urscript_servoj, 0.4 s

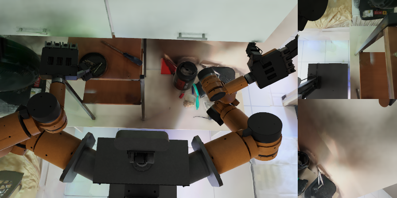R joints 151 -92 57 105 -107 -101 -124, 427 -520 750, 92 1 -38, 0 100 1, 150, tips -94 -46 167, -184 -207 116, -160 -231 111, -38 -91 43, -19 -109 35. L joints 84 -84 -126 -100 86 -67 96, 301 292 702, 6 -2 -100, 74 67 3, 4, tips -97 85 138, -81 92 136, -49 94 126, -37 91 43, -19 109 35. Camera -149 -13 1515, 36 -1 -93, 3 -100 2
servoj([2.6346, -1.5994, 0.9864, 1.8385, -1.8738, -1.7621, -2.1664]) # right
rq_move(0) # right
set_thumb([-0.094, -0.046, 0.167]) # right
set_index([-0.184, -0.207, 0.116]) # right
set_middle([-0.160, -0.231, 0.111]) # right
set_ring([-0.038, -0.091, 0.043]) # right
set_little([-0.019, -0.109, 0.035]) # right
servoj([1.4703, -1.4706, -2.2038, -1.7411, 1.5078, -1.1682, 1.6730]) # left
rq_move(249) # left
set_thumb([-0.097, 0.085, 0.138]) # left
set_index([-0.081, 0.092, 0.136]) # left
set_middle([-0.049, 0.094, 0.126]) # left
set_ring([-0.037, 0.091, 0.043]) # left
set_little([-0.019, 0.109, 0.035]) # left

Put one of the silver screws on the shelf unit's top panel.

set_index([-0.183, -0.206, 0.116]) # right
set_middle([-0.160, -0.230, 0.112]) # right
set_ring([-0.038, -0.091, 0.042]) # right
set_little([-0.019, -0.109, 0.034]) # right
servoj([1.4770, -1.4666, -2.2189, -1.6672, 1.4815, -1.2228, 1.7506]) # left
rq_move(250) # left
set_thumb([-0.097, 0.085, 0.137]) # left
set_little([-0.019, 0.109, 0.034]) # left
